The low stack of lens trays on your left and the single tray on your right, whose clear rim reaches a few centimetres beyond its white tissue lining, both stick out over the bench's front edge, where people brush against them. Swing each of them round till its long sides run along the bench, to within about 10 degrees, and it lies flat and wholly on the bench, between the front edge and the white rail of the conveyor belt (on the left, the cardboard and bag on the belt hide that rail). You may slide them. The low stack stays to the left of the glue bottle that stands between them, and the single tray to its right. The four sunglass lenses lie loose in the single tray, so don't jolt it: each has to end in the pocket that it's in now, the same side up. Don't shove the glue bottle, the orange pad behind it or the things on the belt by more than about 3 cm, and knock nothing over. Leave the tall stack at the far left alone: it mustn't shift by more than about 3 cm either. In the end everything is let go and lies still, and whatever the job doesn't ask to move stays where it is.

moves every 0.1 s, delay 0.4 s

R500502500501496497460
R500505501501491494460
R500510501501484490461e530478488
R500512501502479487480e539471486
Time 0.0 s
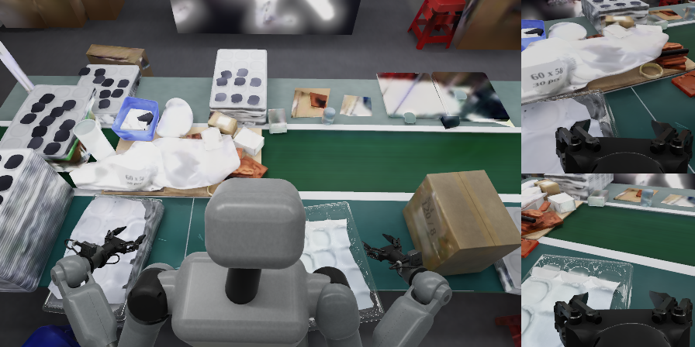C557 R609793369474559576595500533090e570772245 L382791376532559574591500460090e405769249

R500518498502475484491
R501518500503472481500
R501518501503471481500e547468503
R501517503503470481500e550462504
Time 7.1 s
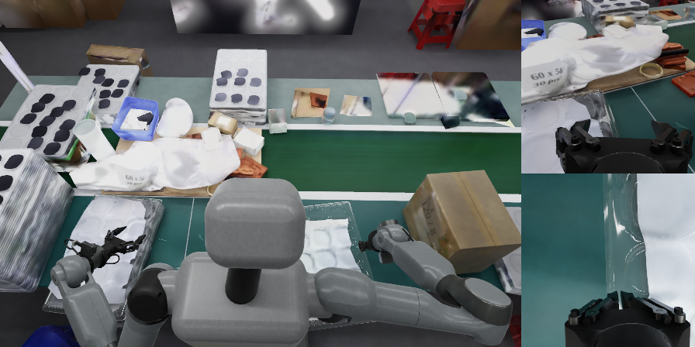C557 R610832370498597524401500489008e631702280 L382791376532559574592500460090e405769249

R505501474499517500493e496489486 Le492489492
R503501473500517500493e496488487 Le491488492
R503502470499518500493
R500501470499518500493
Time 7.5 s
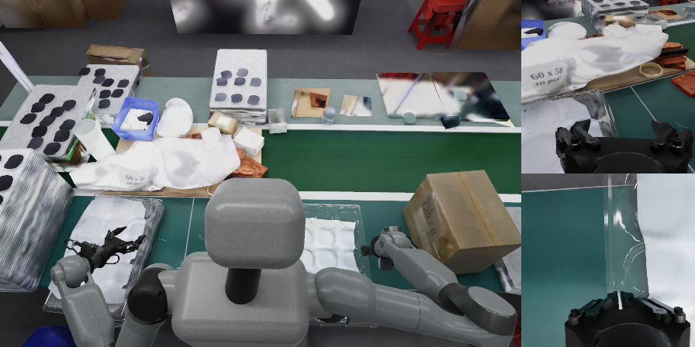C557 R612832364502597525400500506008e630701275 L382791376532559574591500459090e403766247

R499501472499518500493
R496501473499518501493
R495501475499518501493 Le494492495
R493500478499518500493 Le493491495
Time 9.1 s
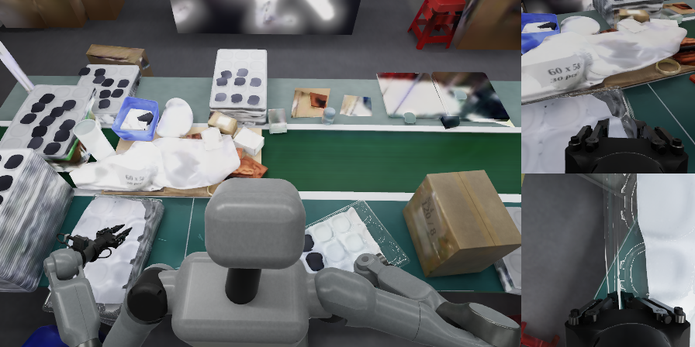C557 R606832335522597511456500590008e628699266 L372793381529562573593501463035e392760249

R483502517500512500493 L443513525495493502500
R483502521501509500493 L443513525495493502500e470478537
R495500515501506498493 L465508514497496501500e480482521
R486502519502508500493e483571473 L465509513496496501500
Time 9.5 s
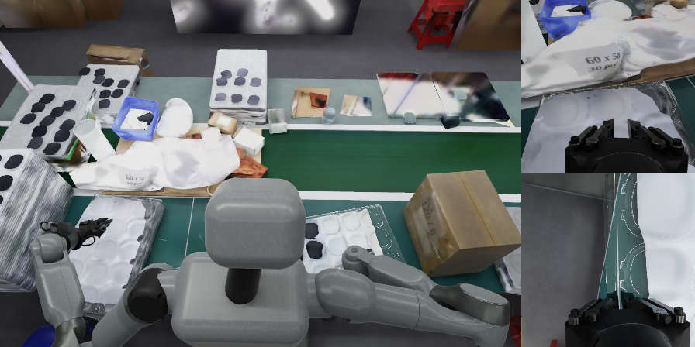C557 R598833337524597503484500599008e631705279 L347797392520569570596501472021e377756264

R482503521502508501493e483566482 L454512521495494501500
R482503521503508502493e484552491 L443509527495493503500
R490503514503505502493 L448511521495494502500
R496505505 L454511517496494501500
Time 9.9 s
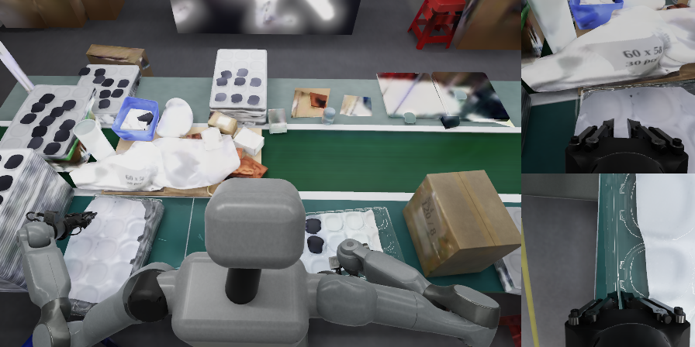C557 R597833339526597499494503600008e630715279 L328802401513573567598502479021e367749277

R500506500 L465508513497495501500
R500507499 L475505509498496501500
R501505499e494511493 L487502504
R500502499e495509493 L495500500
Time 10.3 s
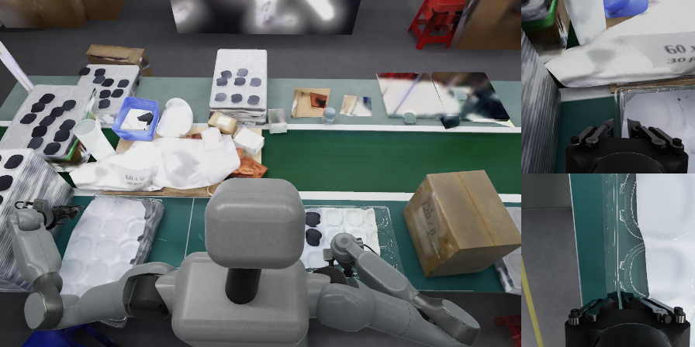C557 R592834344524597499502500600008e625732275 L309805410506577563599504486021e360742294

R499501498 L498500499
hold
hold
hold
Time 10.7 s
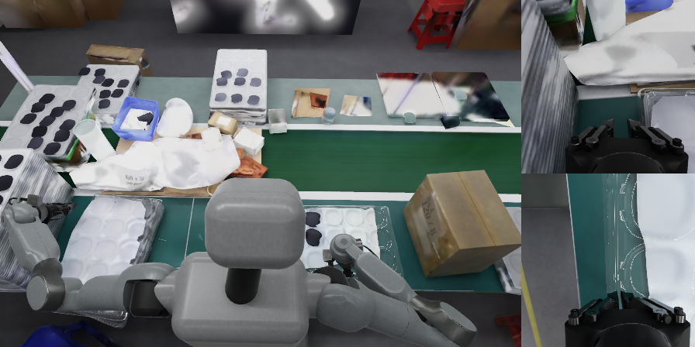C557 R592836345525597500502500600008e624735274 L301807413503579561599504490021e359740303

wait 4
R500502499499500500523 L500510500
R500502500500500500523 L500519499
R500501501500500500519 L501534498
R500501501500499500506e495508493 L500543498
R500492501500499502500e497502490 L506537497499501498500
R499484500501501504500 L512526496498501496500
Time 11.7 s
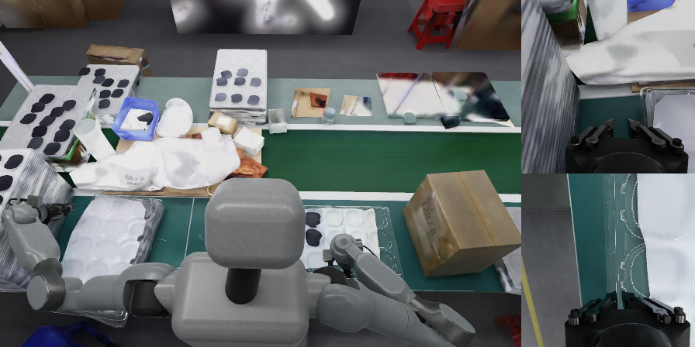C557 R592836344524597499503501600018e623736273 L300809413503579562599505490021e360740304

R502468501501500506500 L513511498499502496500
R504457500500499508500 L515505499500503497500
R511453502501499507540e500475478 L515500500500503497500
R514454501502500507540e502467479 L520500501499505496500
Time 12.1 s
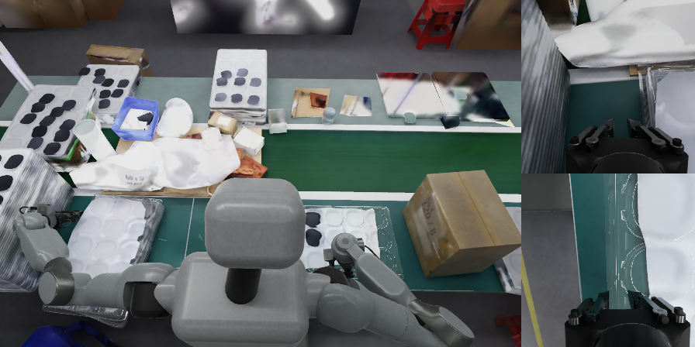C557 R592834344522597499502501600030e622736270 L302824412505579561599503488021e362745308

R514464501501500505530 L523501503498507495500
R512474501501500503511 L523501505497507495500
R506488500 L525501505497508495500
R504497499e505482501 L528501506497510494500
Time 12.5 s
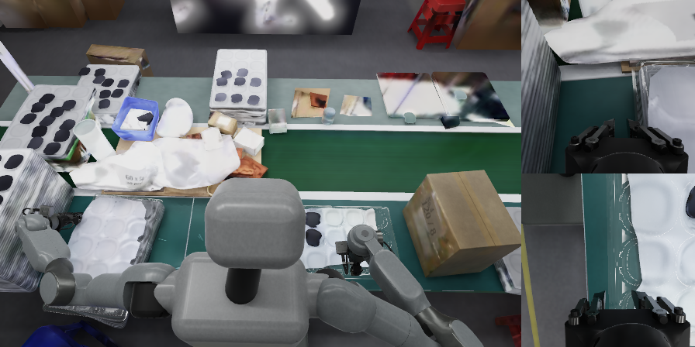C557 R593818344510599499501501600050e622730263 L305825411509579560599500486019e363745309

Re507479505 L529501506496510494500
L529502506496510494500
L530501506496510494500
L530501505496509494500
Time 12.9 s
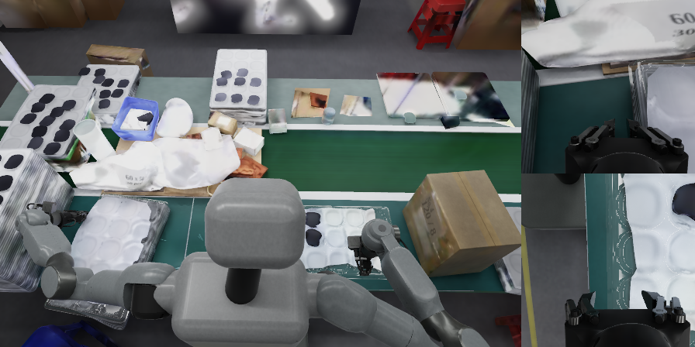C557 R596809344506600500501500600070e623723259 L312825413519581555597494476019e363744313

Re506481507 L530501505496509494500
Re507477508 L529501504496510494500
R501500498 L530501503495509495500
L531501503495508496500
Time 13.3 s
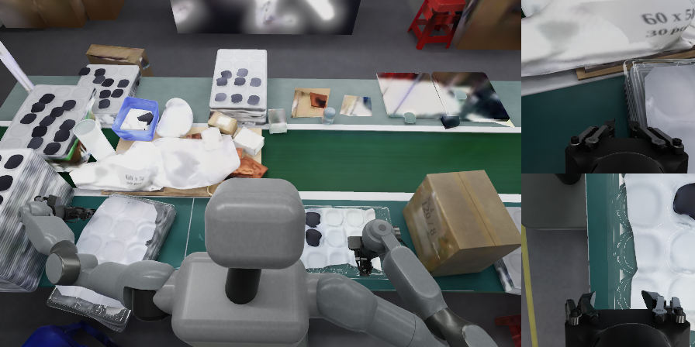C557 R597809344506600500501500600070e624718260 L321824414531583547592486464018e364742323

L531501502496508496500
Re504483506 L532501502496509496500
Re504482507 L530501501495509497500
R500501498 L530500501495508497500
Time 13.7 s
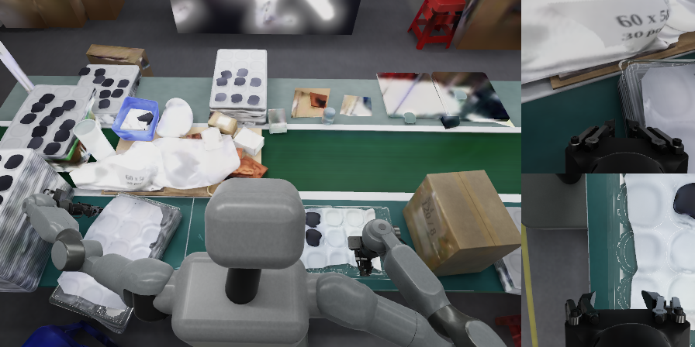C557 R597809344506600500501500600070e625713261 L330824415540583539587480455018e367739332

L530500500496508498500e500503497
L530500499496508499500e498504493
L528501495495508500500
Re503487505 L528500496496507500500
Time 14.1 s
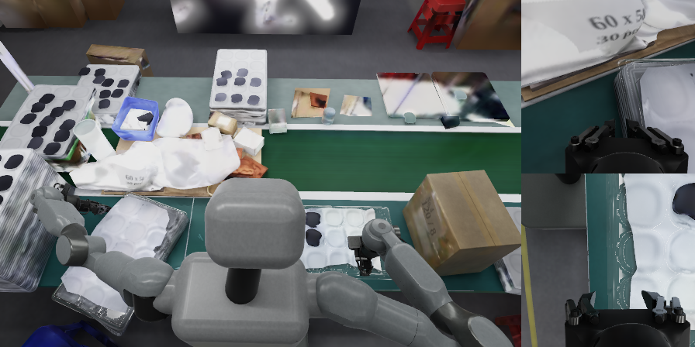C557 R597809344506600500501500600070e626710262 L339824415546584529581474447018e368739335

Re503486505 L529500496497507500500
R501500498 L529499496497508500500
L530499497497507500500
L530499498497507500500
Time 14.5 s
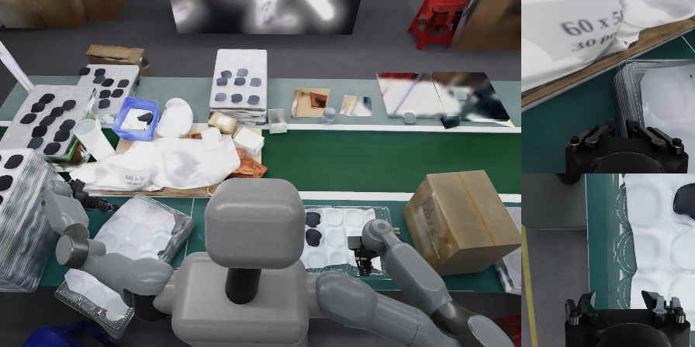C557 R596809344506600500501500600070e626709263 L348823415548585521576472442018e368740332

L530499499498507499500e496494497
Re502490504 L530498499498506499500e495493498
Re502490505 L527499497497506501500
L530499498498507500500
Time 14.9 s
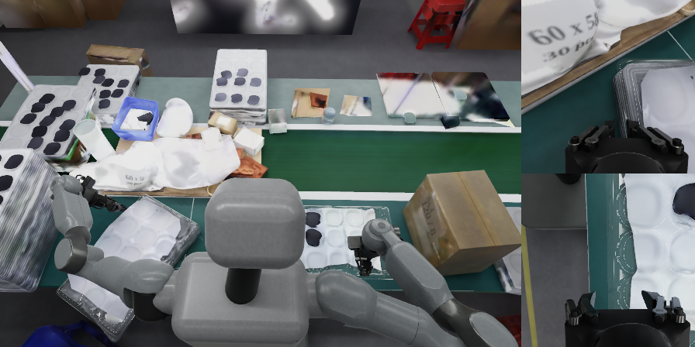C557 R597809344506600500501500600070e627706263 L356823414547587515573471438018e367741329

L531500498498507499500
L531500497498506499500
L532499497498506499500e497493501
L532499497498507499500e496490502
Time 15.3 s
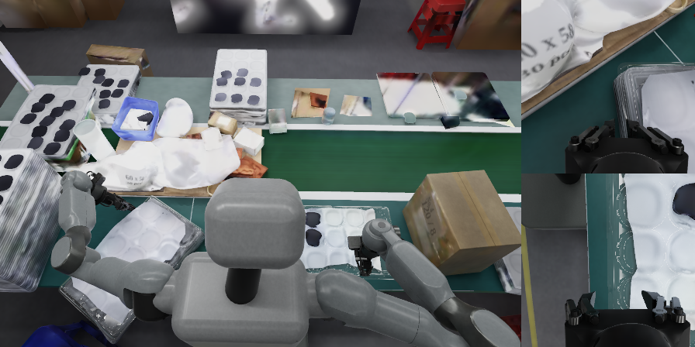C557 R597809344506600500501500600070e627704264 L364822414547588510569471434018e365740327

Re501492504 L528499496498507500500
Re501491504 L530499496498506499500
L531499496498506499500
L532499495499506499500
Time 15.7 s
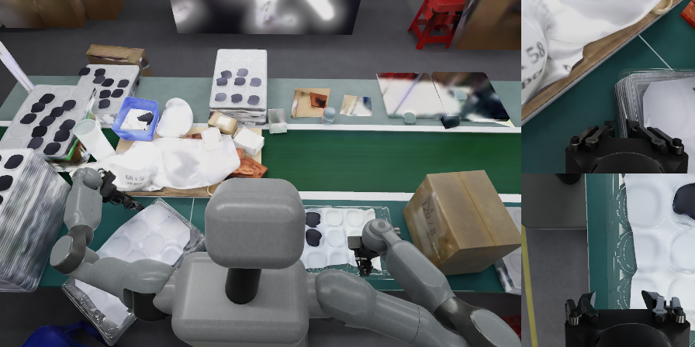C557 R597809344506600500501500600070e627704264 L374822414547588505564470429018e364739327

L533499495499506499500e498493502
L532499494498506499500e497491504
L529499493498506499500
L530498493498506499500
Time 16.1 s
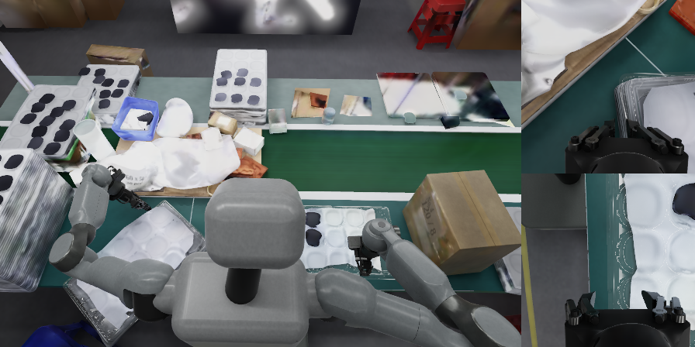C557 R597809344506600500501500600070e627702265 L382822414545589501560470426018e364737327

Re501494504 L531498492498506499500
Re501493504 L532498492499506499500
L528499493499506498500e499492504
L524500492498505498500e499490506
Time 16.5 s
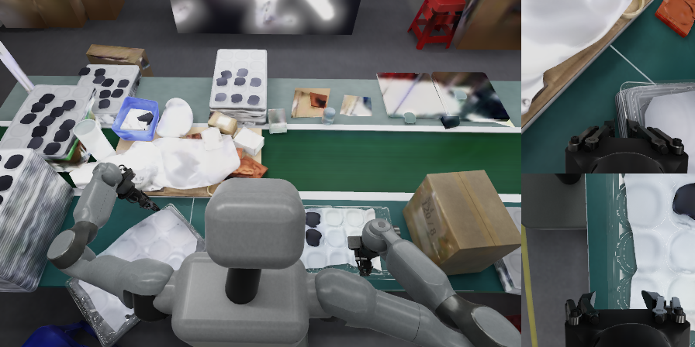C557 R597809344506600500501500600070e627701265 L391821413544590497556470422018e363735328

L518500492498504500500
L519499493499504499500
L516490494499503498500
L511481496
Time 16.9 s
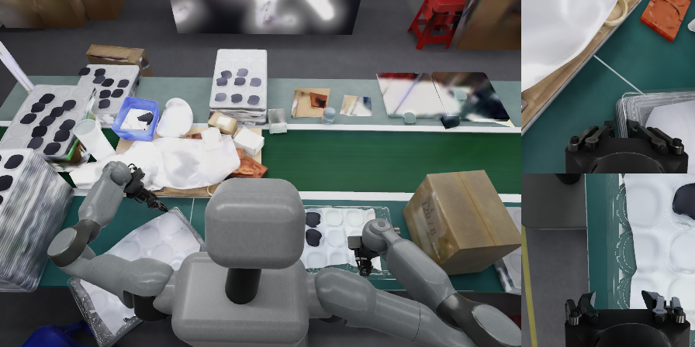C557 R597809344506600500501500600070e627700266 L400821411544590494551470419018e363734329

L506467494e491479496
L504458491501501500500e487473490
Re501494503 L500472468504499504500
Re501494504 L499489448507498506500
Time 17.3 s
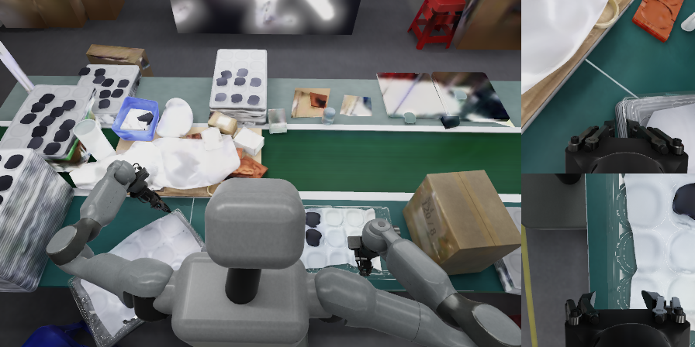C557 R597809344506600500501500600070e627700266 L403819410544590492549469418019e362731329

L500499433506499506500
L504500432507499506500
L502501432507499506500
L502501429506499506500
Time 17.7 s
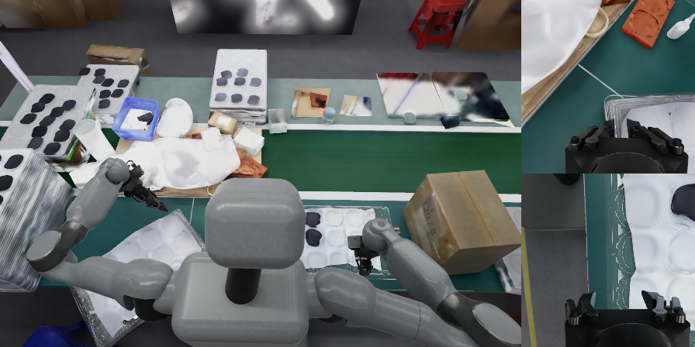C557 R596809344506600500501500600070e628699266 L402807402541591498552474418020e356720319

L502502430506498506500
L504502429506498506500
L504502429506498506500e523431474
L504502430505498505500e527434484
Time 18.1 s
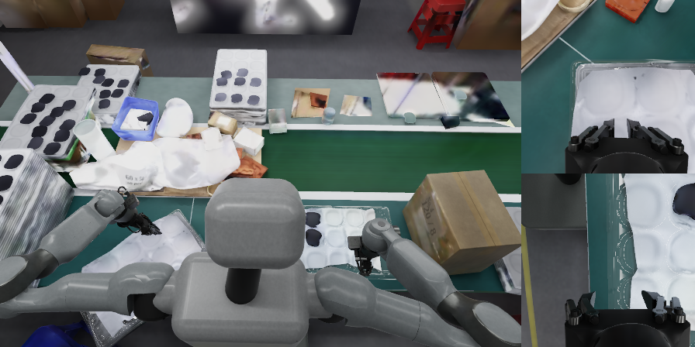C557 R597809344506600500501500600070e628698267 L400807377532594511558489419020e352698293

L502502428504498505500
L502502429505497505500
Re501495503 L503502430506496505500
Re501494503 L503502430506496505500
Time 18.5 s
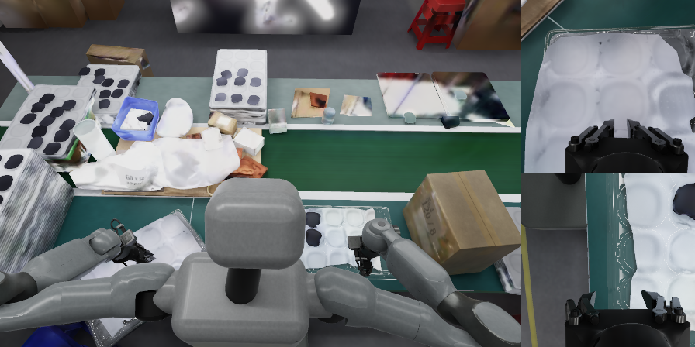C557 R597809344506600500501500600070e628698267 L399807351521595523562505421020e359672278

L501502430505495505500e503490516
L500503430505495505500e492505519
L500503435504496504500
L498504441503496504500
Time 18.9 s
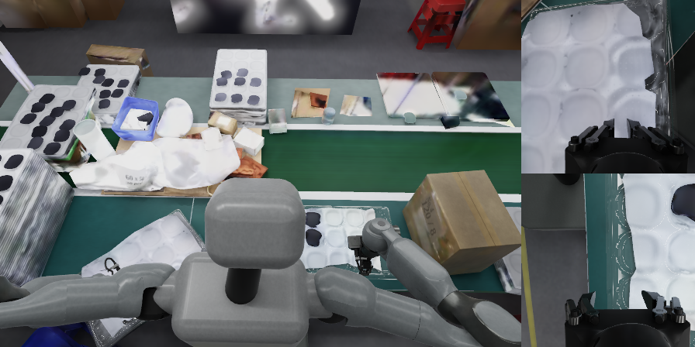C557 R596809345506600500501500600070e628697267 L397808328512593533563519425020e368655275

L497503457502497503500
L499503469501498501500
L500502486
L501501495e496506504
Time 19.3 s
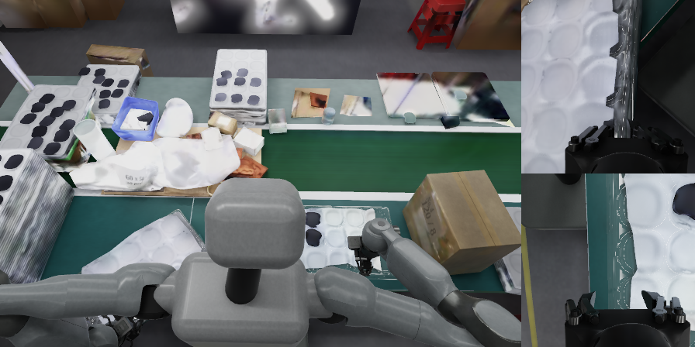C557 R597809344506600500501500600070e628697267 L397808300501590545565533432020e366657280

Le497503504
hold
hold
hold
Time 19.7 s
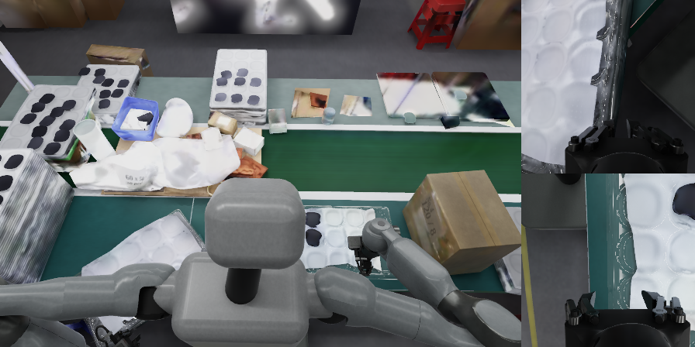C557 R597809344506600500501500600070e628696267 L396809289498589546566536434020e362663280

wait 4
L499510500
L498520499
L495535498
L494545496
L494550497
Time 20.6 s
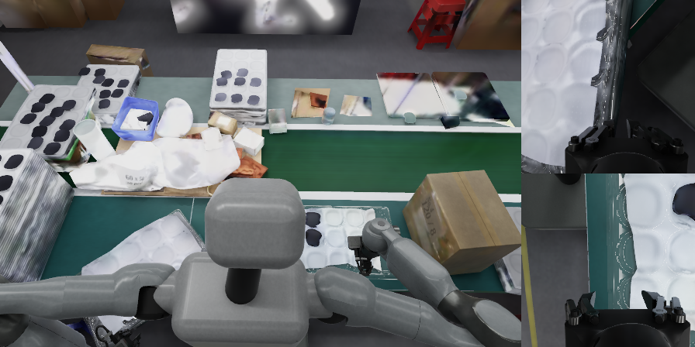C557 R597809344506600500501500600070e628696267 L396809289498589546566536434020e361666281

L493551495
L490539501500501501500e493558540
L488528506e499530523
L488513509
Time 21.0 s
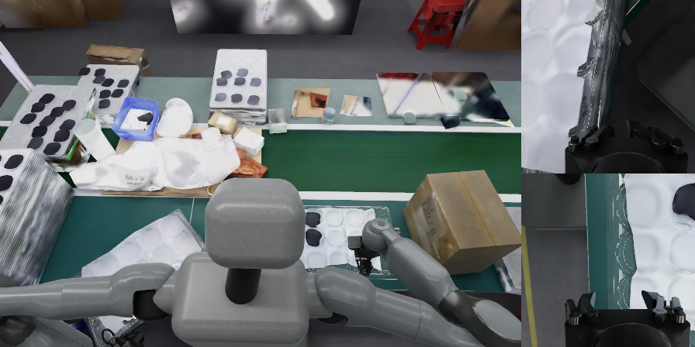C557 R597809344506600500501500600070e628696267 L395824289498589546567536435020e354684285

L489504511
L486498508500501501500
L485497508501503501500
L483497506500503501500
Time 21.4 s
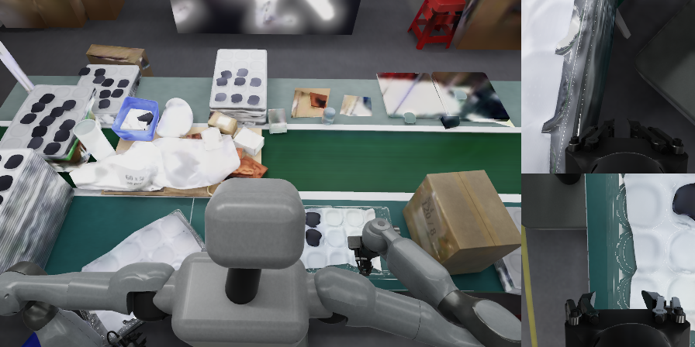C557 R597809344506600500501500600070e628696267 L392838290498589546566536434020e351703297

L479497508501503501500
L472495512502503503500
L470495513502504503500
L471495514502504502500
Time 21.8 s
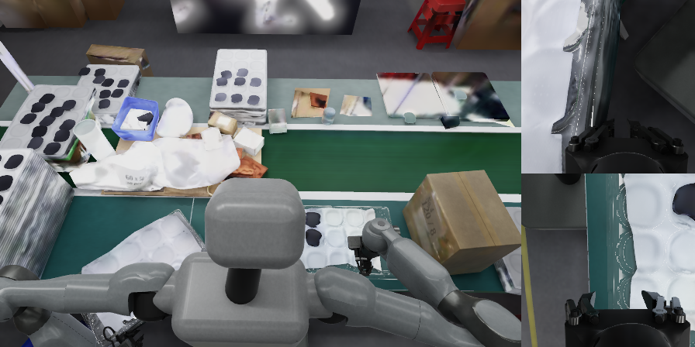C557 R597809344506600500501500600070e628696267 L389838292501589545565534432020e351696292

L471495514502504502500
L470494516502504503500
L470494516502504503500
L471494517502505503500
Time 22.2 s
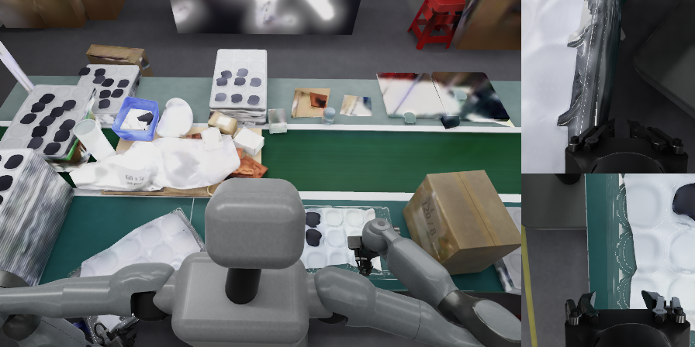C557 R597809344506600500501500600070e628696267 L382837294504590544561533428019e353688286

L471495516502505503500
L471494517502504504500
L472494517501504504500
L472494518501504504500
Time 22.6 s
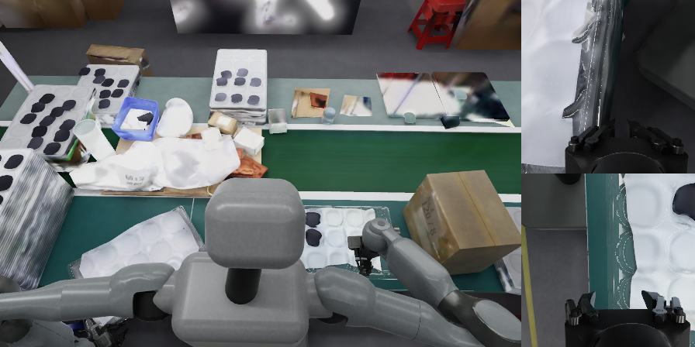C557 R597809344506600500501500600070e628696267 L374835297507590544556533424019e355681282

L472494519501504505500
L473493519501504505500
L473493520501504505500e502493503
L473493520502504504500e501495504
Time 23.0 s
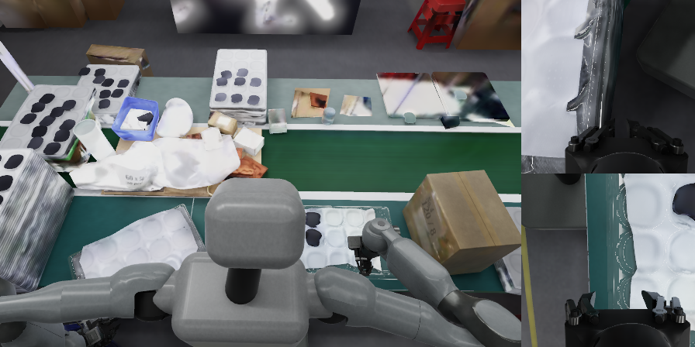C557 R597809344506600500501500600070e628696267 L366834301508590543551533421019e356677280

L473493521502505504500
L473493521501505505500
L473493522501504505500
L475493522502504505500
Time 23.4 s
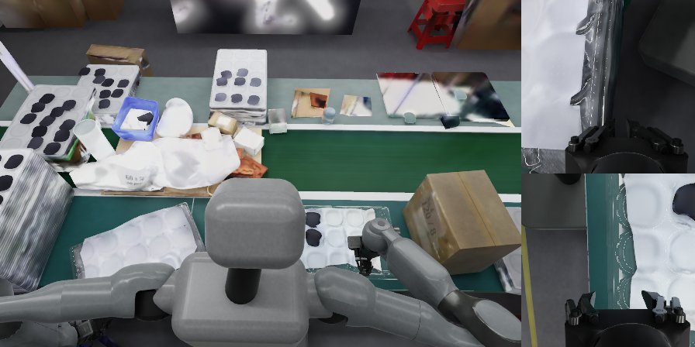C557 R597809344506600500501500600070e628696267 L359832306507591541544534417018e357674280

L475492522502504505500
L475492523501504504500
L475492524502504504500
L475492525502504505500
